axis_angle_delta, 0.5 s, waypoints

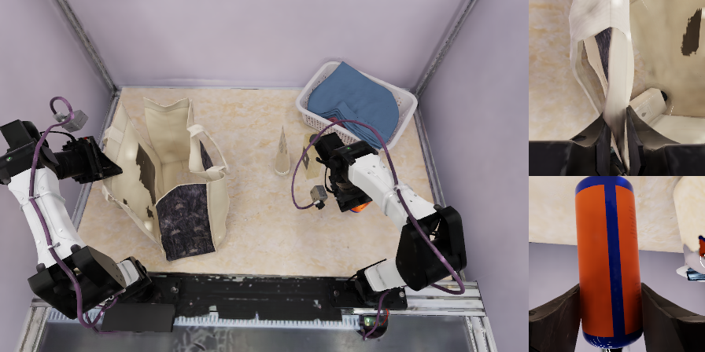R 255 -308 151, 16 -39 -91, 96 28 5, 54. L 247 348 257, 64 -37 -67, -7 -90 42, 13. Camera -159 -41 965, 48 2 -88, 2 -100 -1

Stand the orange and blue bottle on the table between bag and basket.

right position: -1.0 -1.5 -0.9; rotation: -0.96 0.20 0.21 7.2; gripper: 1.6
left position: 0.0 0.0 0.0; gripper: 0.0
